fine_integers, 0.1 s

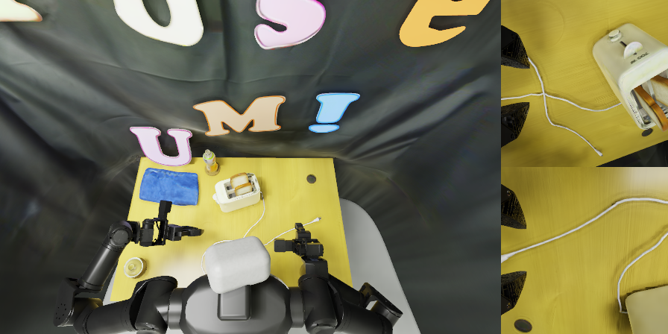R 279 -258 184, 42 0 -91, 91 0 42, 49. L 288 190 218, 21 -64 -74, -31 -76 57, 39. Camera 50 -35 1367, 43 -1 -90, -1 -100 0
27894,-25826,18354,19804,19835,4430,4918,28777,19006,21782,24246,-2985,3976,3870

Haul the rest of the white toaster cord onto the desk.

done
